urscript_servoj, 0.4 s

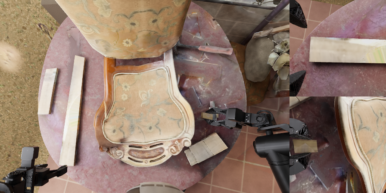R joints 13 -52 -2 -115 -2 23 71, 347 -268 69, 13 59 -80, 98 -21 0, 29. L joints -5 135 -72 -138 103 8 5, 102 482 101, 8 0 -100, -3 -100 -1, 92. Camera 302 5 890, 18 6 -98, 1 -100 -6
servoj([0.2263, -0.9078, -0.0400, -2.0134, -0.0287, 0.4033, 1.2390]) # right
rq_move(174) # right
servoj([-0.0863, 2.3596, -1.2620, -2.4136, 1.8043, 0.1383, 0.0855]) # left
rq_move(0) # left

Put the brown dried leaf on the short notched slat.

servoj([0.6576, -0.7265, -0.2946, -2.4025, 0.0145, 0.6696, 1.0385]) # right
rq_move(255) # right
